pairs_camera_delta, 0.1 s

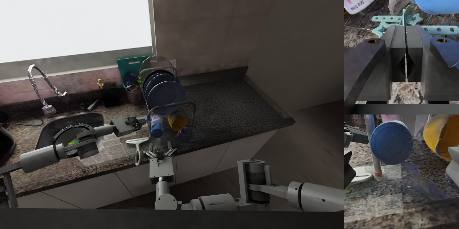R -59 144 730, -11 -49 86, 99 -8 8, 74. L -179 46 917, 56 -12 82, 62 71 -32, 1. Base. Camera 786, 1 -66 -75

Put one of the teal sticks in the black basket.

R: position x=+0 y=+0 z=+0 rotation rx=+0.0 ry=+0.1 rz=+0.0 | L: position x=-24 y=-3 z=-11 rotation rx=+0.0 ry=-0.1 rz=+0.1 grip=-1 | base forward=+0 left=+0 turn_left=+0.0
